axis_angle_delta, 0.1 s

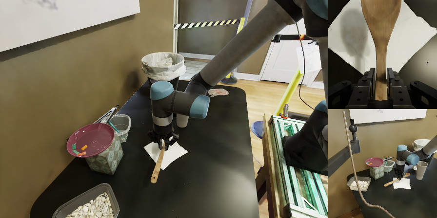R 540 150 87, 0 0 -100, -99 -16 0, 16. Camera 346 562 637, 33 -73 -60, -92 -39 -3

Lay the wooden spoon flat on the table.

position: -8.0 -1.6 -3.2; rotation: 0.00 -0.09 -1.00 0.3; gripper: 0.0
